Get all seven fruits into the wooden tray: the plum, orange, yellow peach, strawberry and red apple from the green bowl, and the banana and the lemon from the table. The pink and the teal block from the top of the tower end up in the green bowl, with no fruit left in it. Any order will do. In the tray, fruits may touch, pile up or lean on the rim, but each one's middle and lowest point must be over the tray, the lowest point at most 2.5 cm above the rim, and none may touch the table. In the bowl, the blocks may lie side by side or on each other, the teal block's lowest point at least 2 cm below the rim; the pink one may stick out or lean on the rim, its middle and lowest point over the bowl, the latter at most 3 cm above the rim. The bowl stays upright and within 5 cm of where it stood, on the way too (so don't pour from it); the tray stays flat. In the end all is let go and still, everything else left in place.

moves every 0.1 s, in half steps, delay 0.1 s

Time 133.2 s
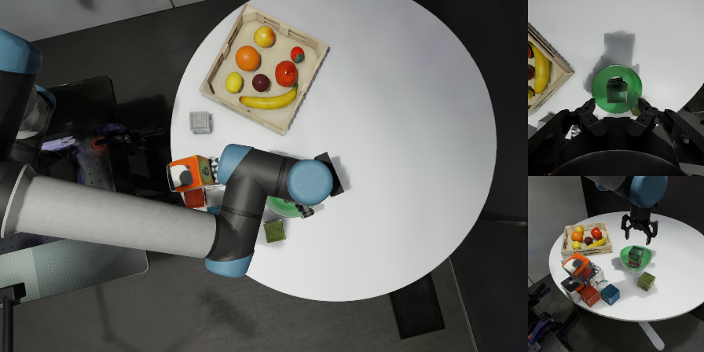C585 R516707256499600500538501408085

R501448502
R500446500
R500442500
R500450500
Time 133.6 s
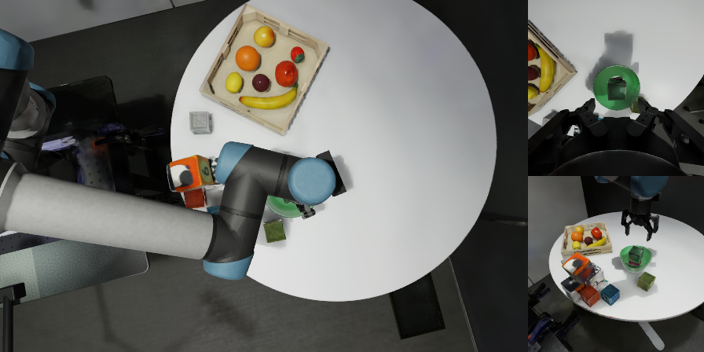C585 R516702256499600500538501408085

R503462501
R503472501
R503480501
R503484501
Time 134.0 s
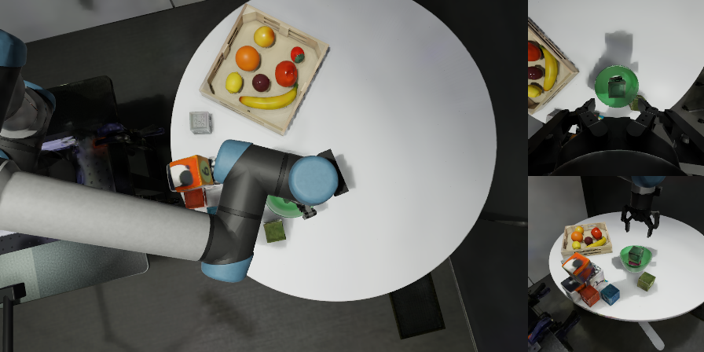C585 R516698256499600500538501408085

R502486499
R500488500
R500492500
R500496500
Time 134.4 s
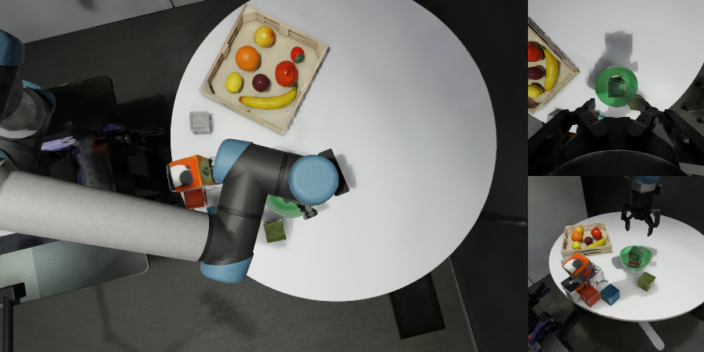C585 R517697256499600500538500408085

hold
hold
hold
hold
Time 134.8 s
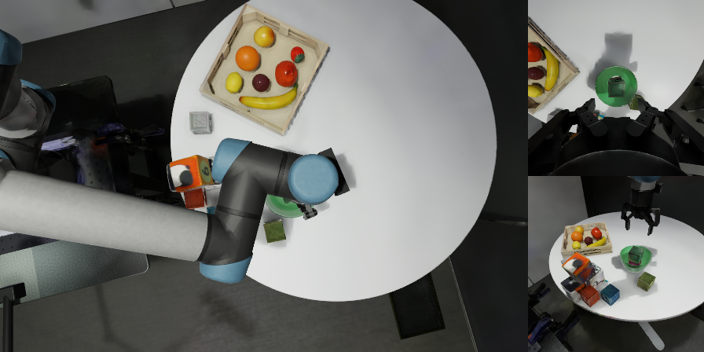C585 R517696256500600500538500408085

hold
hold
hold
hold
